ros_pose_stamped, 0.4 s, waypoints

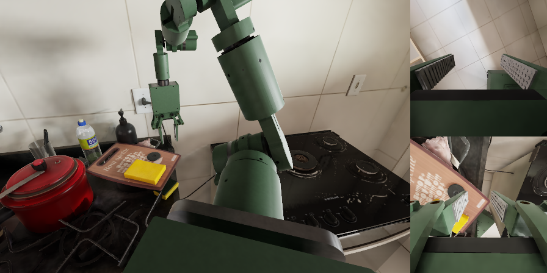R 358 -632 190, 2 -3 -100, -81 -58 0, 46. L 444 436 3, 28 0 -96, 1 -100 1, 85. Base. Head -76 31. Camera 66 -52 595, 21 -82 -53, -97 -25 1
right_pose: {position: {x: 0.3584, y: -0.6321, z: 0.1896}, orientation: {x: 0.889, y: -0.458, z: 0.016, w: 0.009}}
right_gripper: {position: 0.0463}
left_pose: {position: {x: 0.4442, y: 0.4357, z: 0.0034}, orientation: {x: 0.990, y: 0.006, z: 0.142, w: 0.003}}
left_gripper: {position: 0.0852}
base: {forward: 0.0000, left: 0.0000, turn_left: 0.000}
head: {pan: -1.322, tilt: 0.549}

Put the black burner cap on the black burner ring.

right_pose: {position: {x: 0.4076, y: -0.5926, z: 0.1722}, orientation: {x: 0.919, y: -0.394, z: 0.018, w: 0.009}}
right_gripper: {position: 0.0456}
left_pose: {position: {x: 0.4442, y: 0.4359, z: 0.0033}, orientation: {x: 0.990, y: 0.006, z: 0.142, w: 0.002}}
base: {forward: 0.0000, left: 0.0000, turn_left: 0.003}
head: {pan: -1.319, tilt: 0.548}
